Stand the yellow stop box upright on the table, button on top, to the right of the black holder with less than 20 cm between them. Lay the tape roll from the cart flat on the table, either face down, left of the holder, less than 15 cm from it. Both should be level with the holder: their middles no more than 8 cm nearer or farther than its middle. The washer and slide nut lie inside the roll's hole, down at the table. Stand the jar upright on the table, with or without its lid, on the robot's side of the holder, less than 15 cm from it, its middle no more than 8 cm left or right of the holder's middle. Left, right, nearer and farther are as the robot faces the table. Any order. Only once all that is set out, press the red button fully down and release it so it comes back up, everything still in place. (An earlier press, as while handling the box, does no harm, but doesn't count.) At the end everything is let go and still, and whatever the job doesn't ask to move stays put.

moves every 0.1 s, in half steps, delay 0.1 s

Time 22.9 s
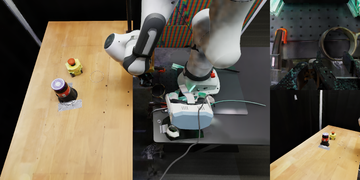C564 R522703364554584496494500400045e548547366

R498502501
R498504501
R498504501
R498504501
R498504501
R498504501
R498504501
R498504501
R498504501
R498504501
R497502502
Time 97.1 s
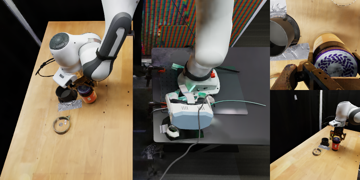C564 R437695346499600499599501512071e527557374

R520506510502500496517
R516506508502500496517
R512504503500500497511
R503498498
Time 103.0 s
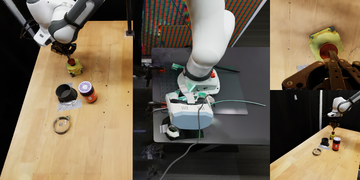C564 R410688391500600500599500511000e517569388

R504498499
R504500499
R504502499
R504502499
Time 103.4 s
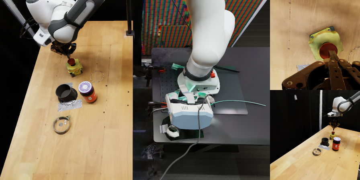C564 R411687391500600501599500511000e517569388

hold
hold
hold
hold
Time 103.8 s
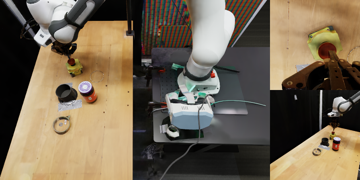C564 R411688391501600501599499512000e517568388

hold
R496514498
R492528496
R492526496
R489532498
R484538499
R483536500
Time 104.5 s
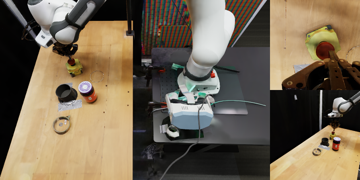C564 R412689391502600500599498512000e517569388

R481538501
R481538504
R481536504
R481536504
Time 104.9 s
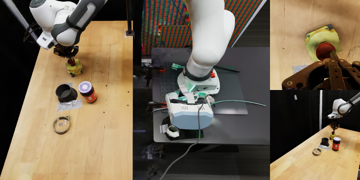C564 R413692390502600500599498512000e516570389

R480536502
R480538502
R480534502
R480530502
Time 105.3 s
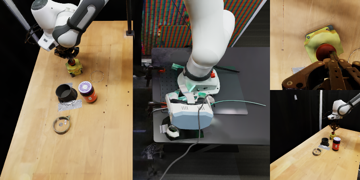C564 R413694390502600500599498512000e516571389

R480530502
R480530502
R482530503
R482530503
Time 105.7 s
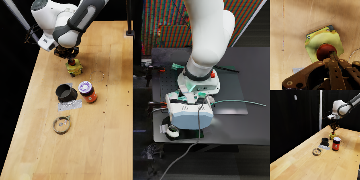C564 R412694390501600500599499512000e516571389

R482530503
R482530503
R484530502
R484504502
R487480502
R491444501500502503540
R494408502500502503540
R502378499498502501540
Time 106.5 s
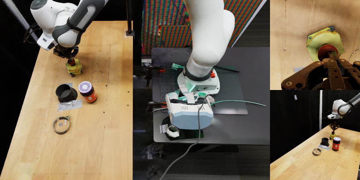C564 R411690391500600501599500512012e517569388

R509360496497502500540
R513392493496500498540
R511432492495498496540
R510472493495498496540
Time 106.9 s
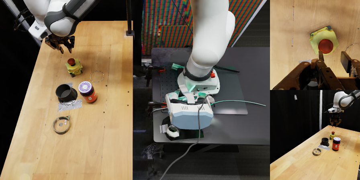C564 R411674392498600503599501510046e522563386

R509494491492498496540
R507500493492498496532
R507500493492498496524
R503498493493498497515
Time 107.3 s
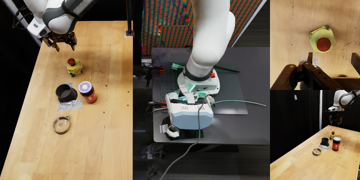C564 R412673391499600502599500510076e523562385

R499498496496498498507
R498498497
R496498498
R494498499
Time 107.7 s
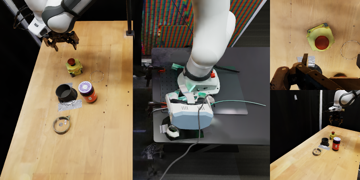C564 R413673391500600500599500511087e523562385

R493498500
R494500502
R496502501
R497504500
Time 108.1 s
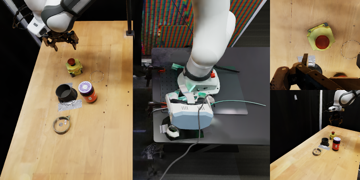C564 R412673391500600500599500511087e523562386

hold
hold
hold
hold
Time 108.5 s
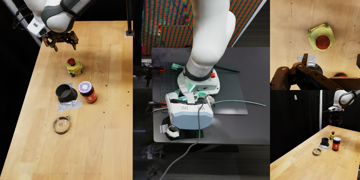C564 R412673391501600500599499511087e523563386

hold
hold
hold
hold
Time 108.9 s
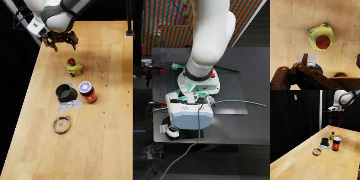C564 R412673390500600500599500511087e523563386

hold
hold
hold
hold
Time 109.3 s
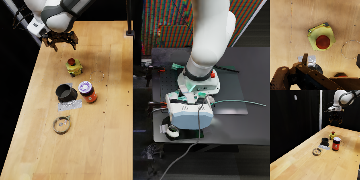C564 R412673390500600500599500511087e523563386

hold
hold
hold
hold
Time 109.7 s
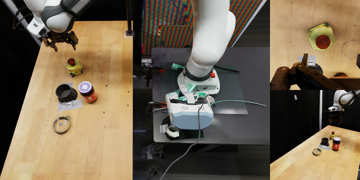C564 R412673390500600500599500511087e523563386

done
